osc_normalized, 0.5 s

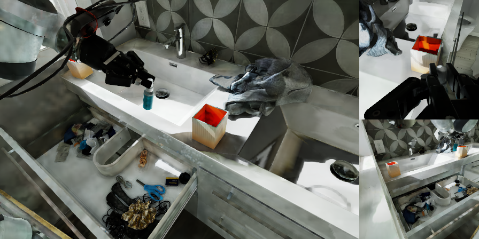R 440 -222 175, 15 -88 -45, -98 -18 1, 15. Camera 111 -489 444, 62 35 -71, 44 -89 -5

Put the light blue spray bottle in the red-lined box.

[0.074, -0.343, 0.098, -0.155, -0.043, 0.000, 1.00]
